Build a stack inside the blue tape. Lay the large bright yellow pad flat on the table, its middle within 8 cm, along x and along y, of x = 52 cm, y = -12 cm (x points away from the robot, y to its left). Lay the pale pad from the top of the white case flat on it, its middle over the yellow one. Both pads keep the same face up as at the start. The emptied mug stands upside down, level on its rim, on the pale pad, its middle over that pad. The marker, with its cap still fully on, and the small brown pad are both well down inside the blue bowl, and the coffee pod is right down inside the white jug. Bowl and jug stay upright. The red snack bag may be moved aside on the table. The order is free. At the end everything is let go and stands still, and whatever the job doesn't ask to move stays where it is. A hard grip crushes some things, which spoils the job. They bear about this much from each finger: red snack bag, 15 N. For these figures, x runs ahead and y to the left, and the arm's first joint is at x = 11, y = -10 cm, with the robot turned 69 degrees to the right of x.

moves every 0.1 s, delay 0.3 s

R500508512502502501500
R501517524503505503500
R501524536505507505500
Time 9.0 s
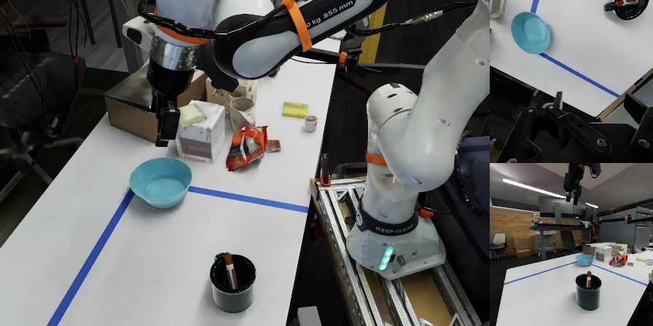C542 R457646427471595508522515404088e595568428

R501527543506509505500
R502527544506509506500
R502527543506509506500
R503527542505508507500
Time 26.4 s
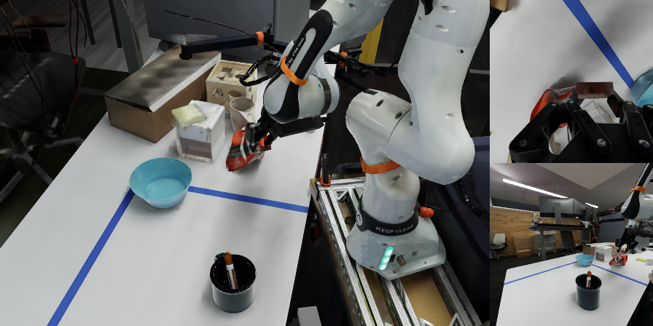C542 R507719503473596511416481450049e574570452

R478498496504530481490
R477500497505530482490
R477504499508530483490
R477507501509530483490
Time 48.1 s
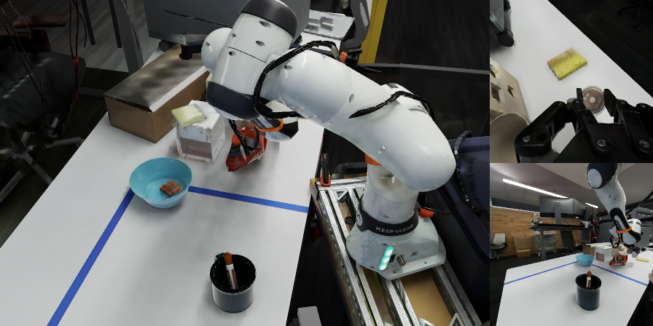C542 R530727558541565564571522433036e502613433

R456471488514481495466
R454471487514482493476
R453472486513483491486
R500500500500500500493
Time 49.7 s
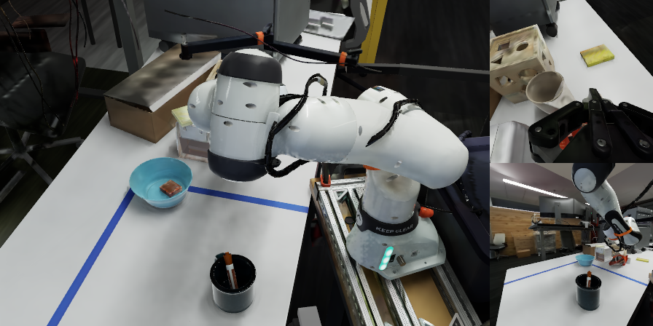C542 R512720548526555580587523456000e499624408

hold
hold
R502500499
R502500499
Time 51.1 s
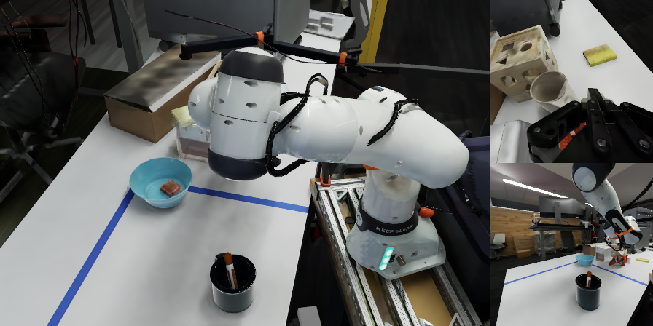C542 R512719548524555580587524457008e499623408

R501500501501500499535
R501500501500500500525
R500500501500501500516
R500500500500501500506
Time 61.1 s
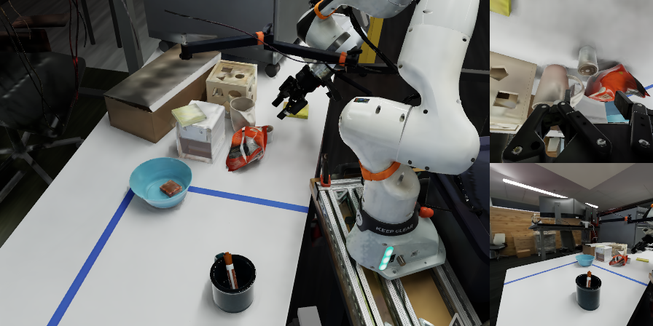C542 R523727556435575488518500402067e592594485

hold
R499503500500497499494
R497506500500493499494
R495508500500491499500
R493509501500489499500
R492508502499491500500
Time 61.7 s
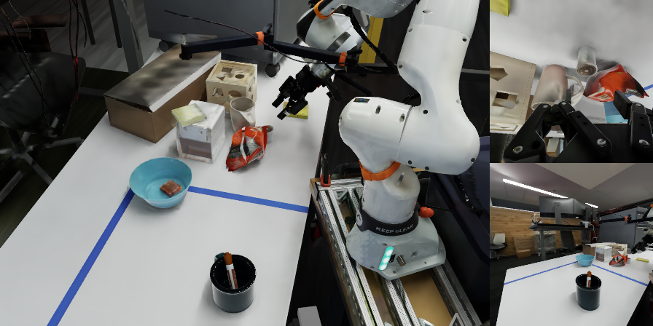C542 R523727555436575487519500402063e592594485

R491509504499491501500
R491511504498491501500
R491512504498491501500e504521516
R491514504498490502500e505523517
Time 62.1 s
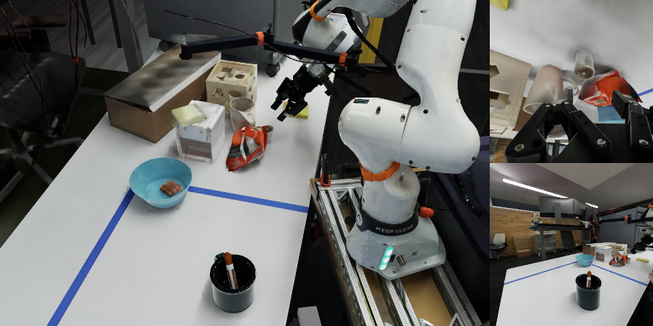C542 R522728554440578484528501404060e590594486

R490514504497490502500
R490511504497493503500
R489510505497494503500
R490511504498494502500
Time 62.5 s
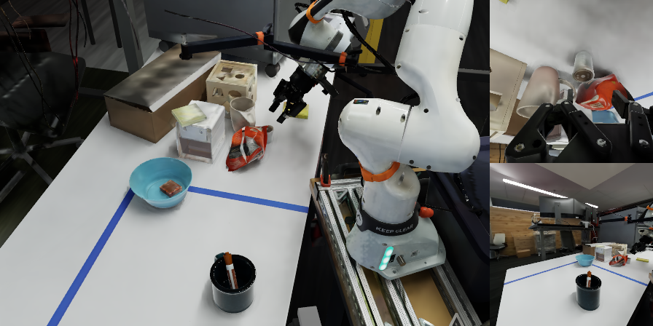C542 R522730554443580479536501407060e590596488

R490512503498493502500
R490513503498492501500e502521515
R490514503498492501500e502522515
R491512503497494502500
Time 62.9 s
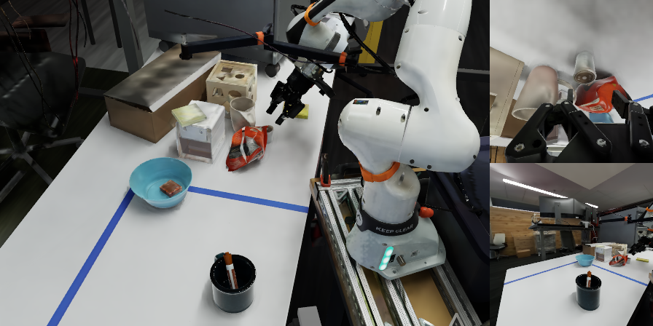C542 R520732554444579476541501409060e590599490

R490512503497496503500
R490512502497497503500
R490512502497497503500
R489512501497497503500
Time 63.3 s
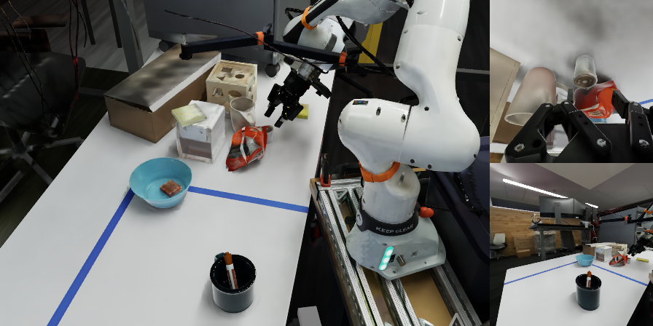C542 R519735554447580473546501411060e590601492

R489513502498497502500
R490512502498497502500
R491513503498498502500e504519511
R492514503498498502500e505520511
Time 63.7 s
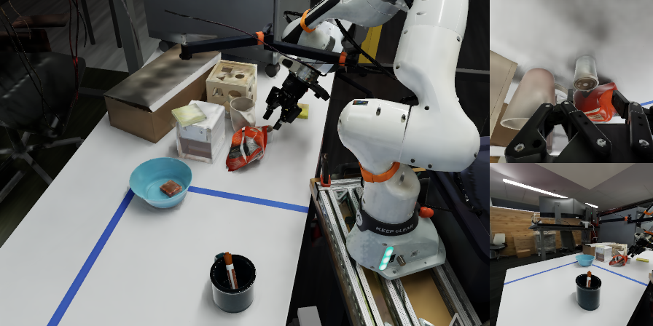C542 R518737553447580472548500412060e590603493

R491515503498499502500
R490514503498500503500
R489514504499500503500
R490513505
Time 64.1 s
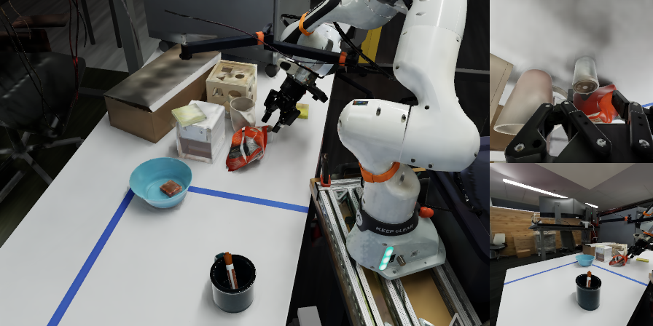C542 R517739552448580470549500413060e590605494

R490511506
R491509507
R492507507
R492507507
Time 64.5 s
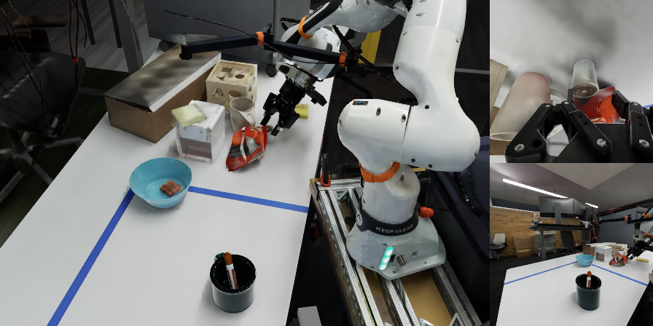C542 R516741551448580469550499413060e590607495

R492506507
R492507507
R493506506
R495505504
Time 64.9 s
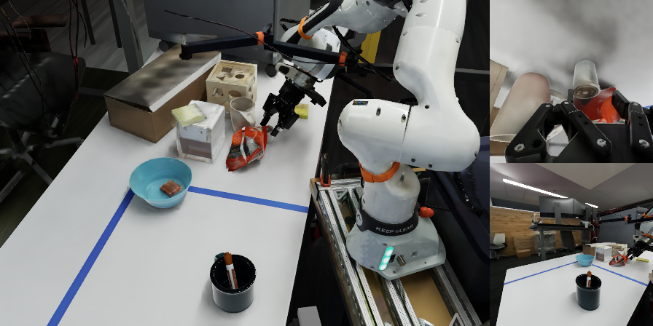C542 R516742551448579469550499413060e590607495

R497503502
hold
hold
R501498500
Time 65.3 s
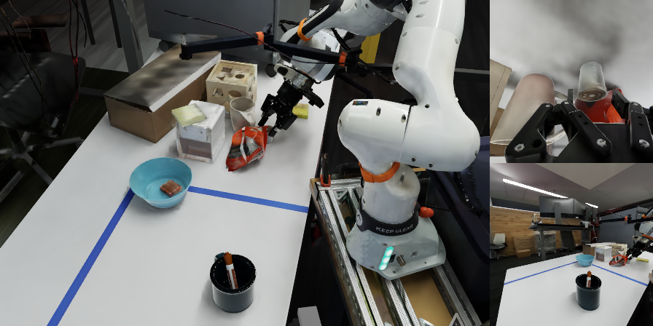C542 R514744552446579469549500413060e591610497

R501498499
R501498499
R502498498
R502499498
R502499498
R502499498
R502499498
R502499498
R502499498
R502499498
R502499498
R502499498
R502499498
R502499498
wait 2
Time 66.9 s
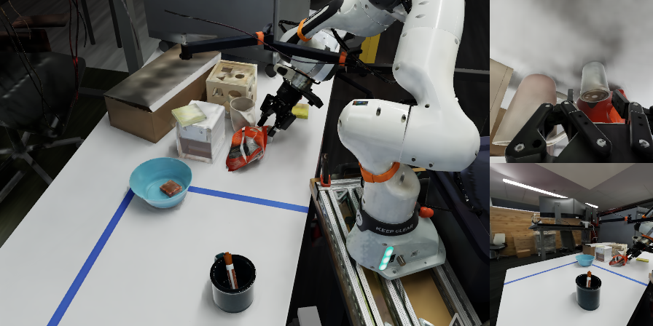C542 R514744553446578469549500413060e591610497

hold
hold
hold
hold
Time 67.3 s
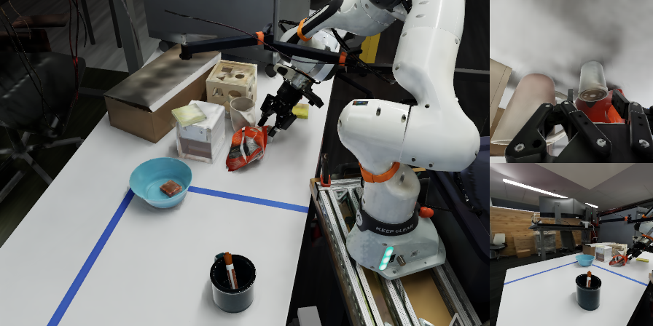C542 R514743553446579469550500413060e590610497

hold
R499500501500500500460
R499500501500500500460
R499500501500500500460
R499500501500500500460
R499500501500500500463
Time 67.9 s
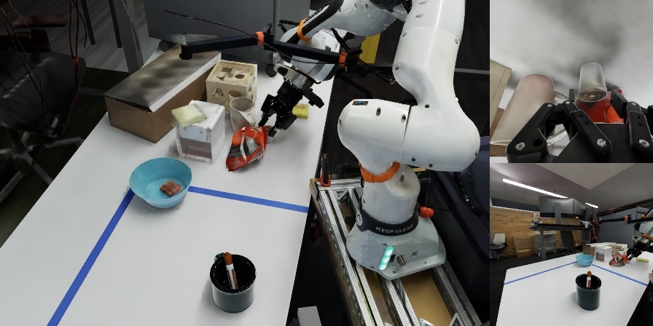C542 R515743552447579469550500413052e590610497

R499500501500500500464
R499500501500500500464
R499500501500500500464
hold
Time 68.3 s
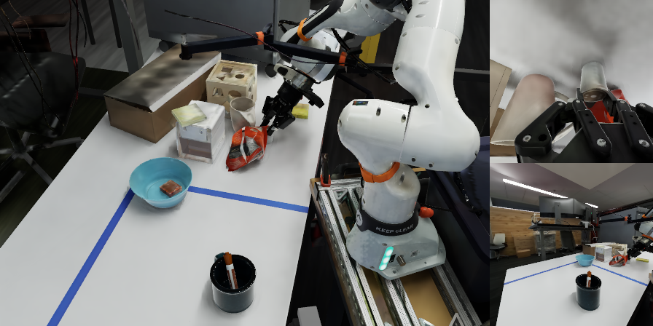C542 R515743553447579469550500413036e590610497

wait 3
R502486503
R505473505
R508460505497502499490
R509451503494505499490
R509447501490510497490
R509447499486513496490
R507448498484517498490e507477481
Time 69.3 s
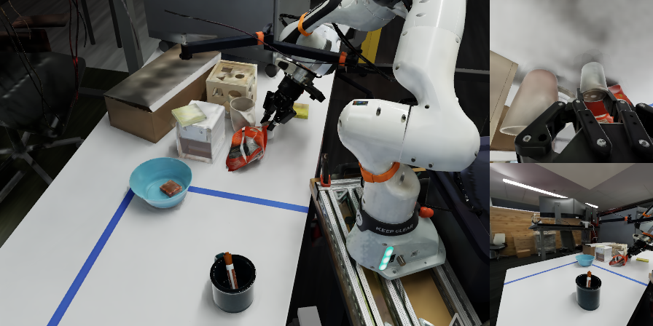C542 R516738554448580469549499413036e590606495

R505449498483519499490e510479482
R503453499485522504490
R502456500487523507490
R501463501490523512490
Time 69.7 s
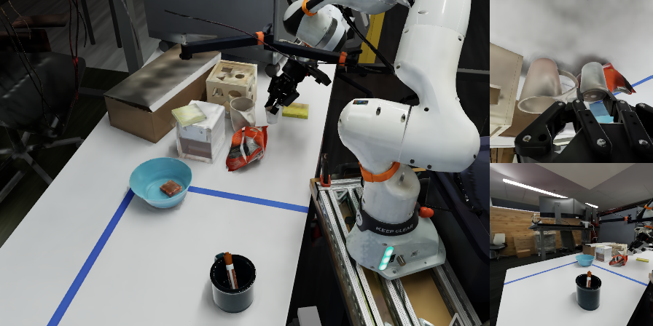C542 R518723556448578467538487408036e590599490

R500468500493522515490
R497477502498520518490
R495484506503518519490
R492493511508516519490
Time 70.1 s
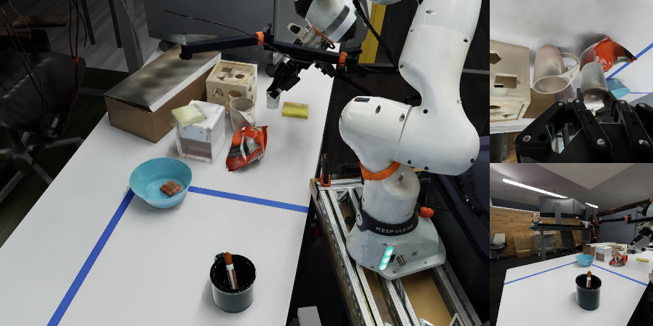C542 R518710558435571472518478404036e594594485

R489499514511514520490
R484506519513512519490e540530507
R483511522514510518490e541539513
R483512522513509516490
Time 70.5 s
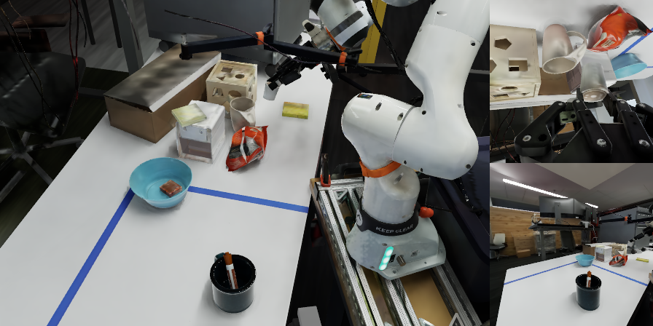C542 R517704561420558486505482402036e600593482

R483511518509507513490
R483509514506505509490
R485505512504504507490
R486502512504504505490
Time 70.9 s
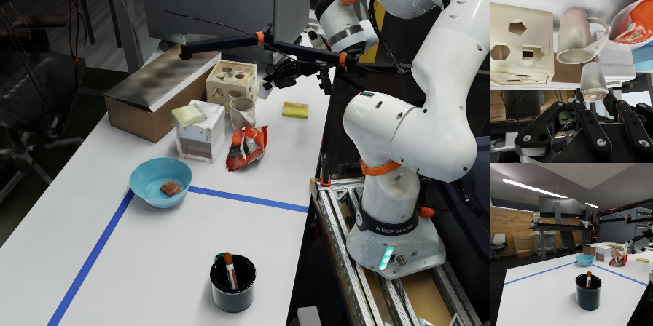C542 R513707565412548499498494400036e607599483

R487502512504504504490
R488503511503503504490
R488505511503503504490
R489505511503503503490
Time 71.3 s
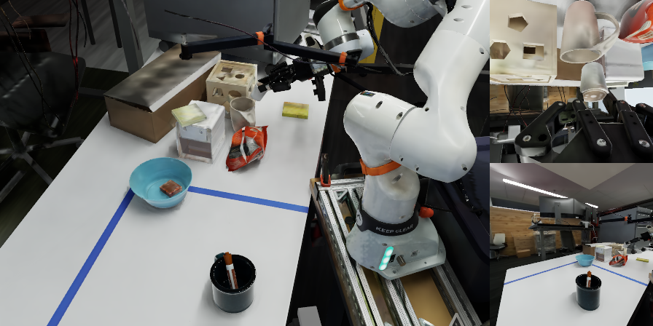C542 R510709566410544502497497400036e610604486

R491505510503503503490
R493503509502503503490
R495502508502503503490
R497501508502503503490
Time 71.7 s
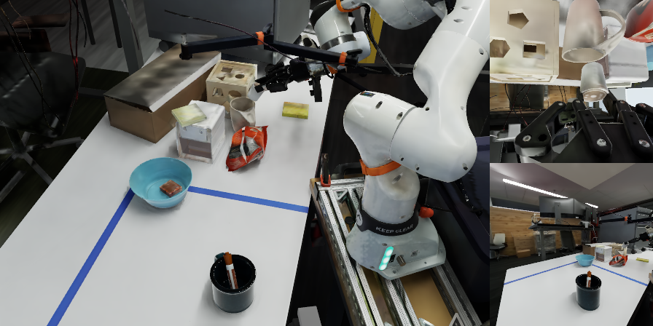C542 R507710567410543502496498400036e610606487

R497501508502503503490
R497501508502503502490
R497501506501502502490
R498500504
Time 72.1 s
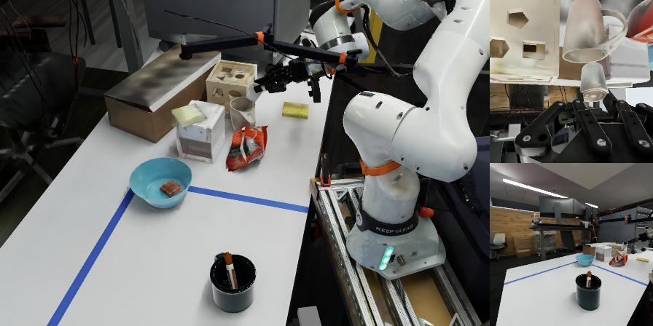C542 R506710568409542503496498400036e610607488

R499500502
hold
hold
R501498499
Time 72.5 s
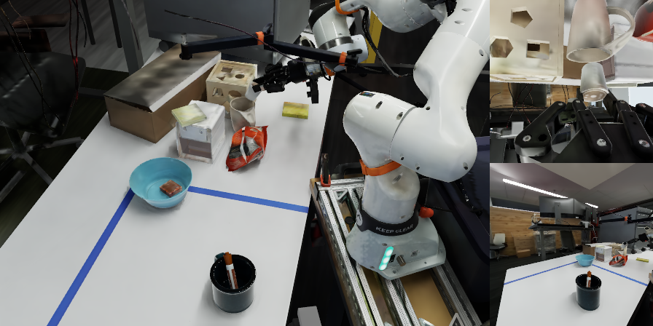C542 R506711569409541505494499400036e611609488

R502498499
R502499499
R501500498
R501500498
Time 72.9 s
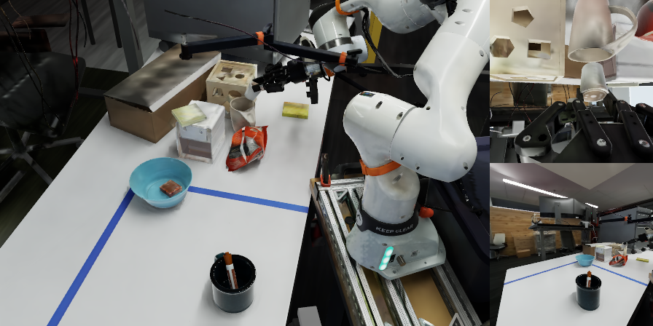C542 R505711570409540505494499400036e611609489

R500500498
R500500498
R500500498
R500500498
R500500498
R500500498
R500500498
R500500498
R500500498
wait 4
R492502500
R482503500
R475509501
R472515503
R475523506500502497490
R480530508500503495490
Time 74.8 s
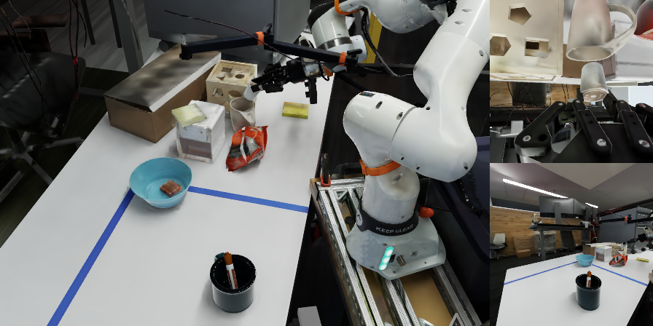C542 R504710569409540504495499400036e610609489

R486534510499503492490
R491533511499503491490
R494530512499503491490e481511513
R496522511499502493490
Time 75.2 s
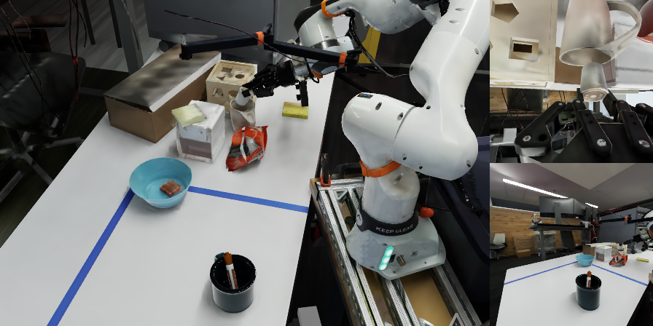C542 R497715567411545504496500400036e606610492

R498519510499502493490
R499517510499502493490
R500518509499502493490
R500517508499501493490
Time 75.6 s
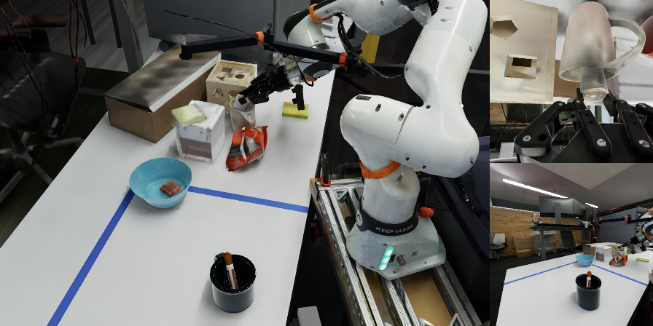C542 R495721567415552504495500400036e601611494

R500517508499501492490
R500516508499501492490
R500513508499501493490
R501509507499501495490
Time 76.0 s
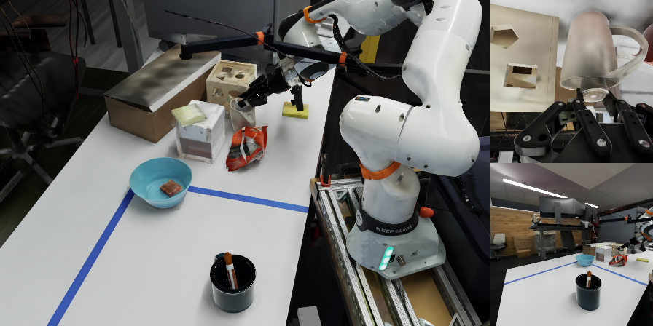C542 R494725568417556504495500400036e598611495

R502507507500501496490
R503506507500501497490
R503506506500502497490
R503507506
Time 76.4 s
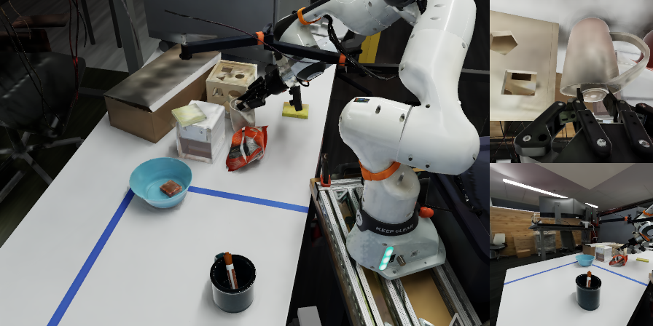C542 R494727568420559504495500400036e595611496

R501505505
R500504504
R499502502
hold
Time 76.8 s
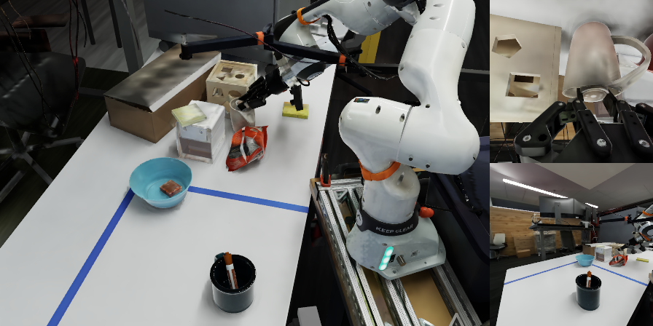C542 R494728569421561505494500400036e595611496

hold
hold
hold
R500500500499500501514
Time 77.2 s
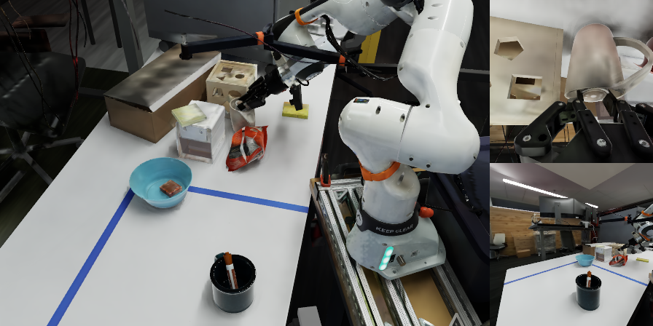C542 R494729570422562505494500400036e594611497

R500500500500500501508
R499500500500499501508
hold
hold
hold
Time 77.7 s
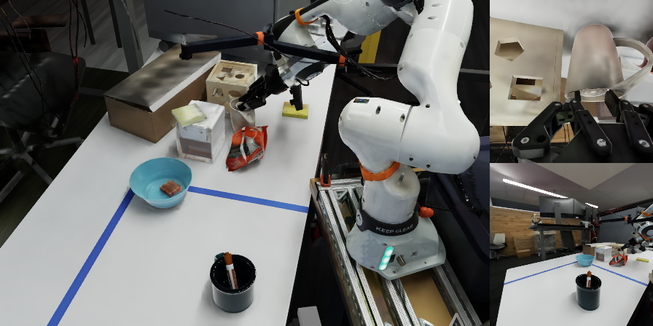C542 R494729570422562505493500400042e594611497

hold
hold
hold
hold
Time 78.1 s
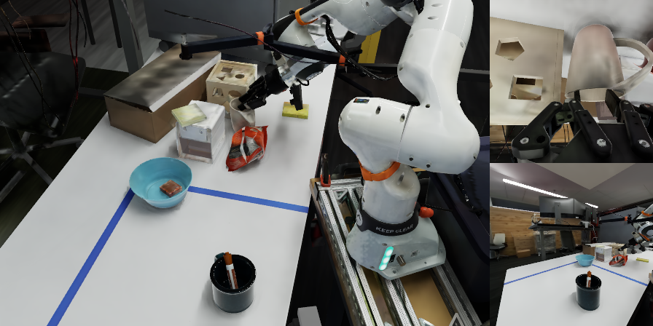C542 R494729570422562505494500400043e594611497

hold
hold
hold
hold
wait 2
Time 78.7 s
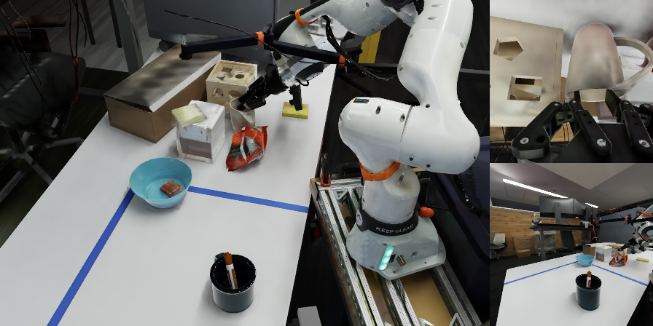C542 R494729570421561505494500400043e594612497

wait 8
R503486500500500508500
R505472500501501516500
R511462502499501519500
R517459503496502519500
R526469506491501508500
R531479509487501499500
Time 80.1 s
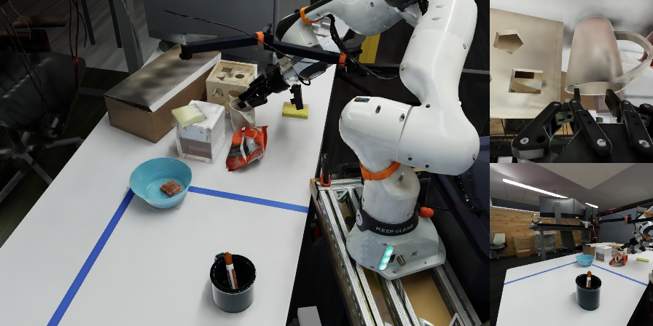C542 R495725570417556503496500400043e597612496

R533488511484500489500e484477493
R535493513483499482500
R536496515484499478500
R537498517485500477500
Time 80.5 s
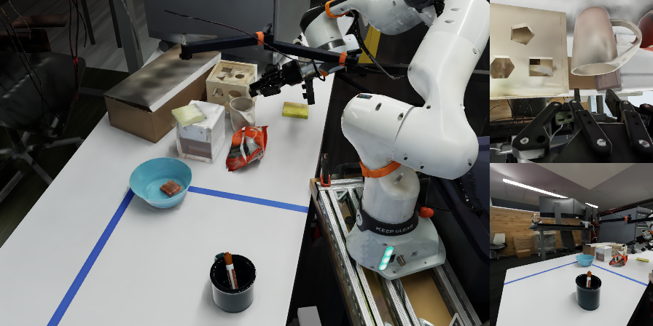C542 R505717573411546500495491400043e605612493

R537501518488501477500
R537503520491501478500
R537505520495502479500
R537506521498503481500
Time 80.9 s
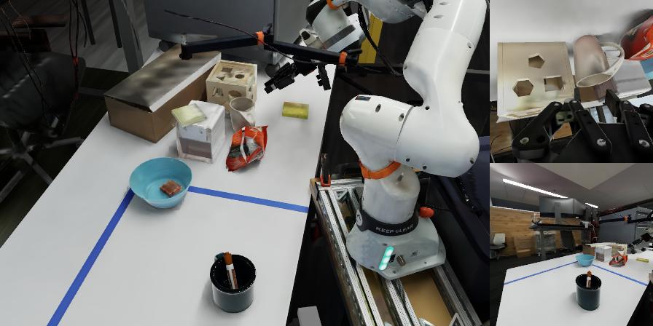C542 R517718577421561490495478403043e600607492

R536507522501504483500e494497500
R535507522504504485500e499498499
R535508523508505487500
R534511526511506489500
